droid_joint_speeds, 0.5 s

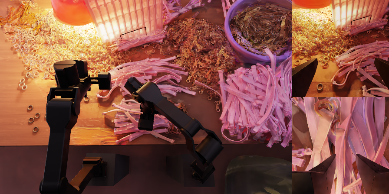R joints 44 107 88 -72 0 141, 248 6 93, -2 -2 -100, -99 12 2, 29. L joints 0 70 74 -44 1 1, 355 231 279, 78 -1 -63, -1 -100 0, 86. Camera 45 11 879, 34 1 -94, 1 -100 0

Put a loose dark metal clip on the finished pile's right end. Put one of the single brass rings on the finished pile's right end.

[-0.24, 0.01, 0.30, -0.28, 0.09, -0.66, 0.65, 0.31, 0.31, -0.01, -0.27, 0.16, 0.31, 0.21]
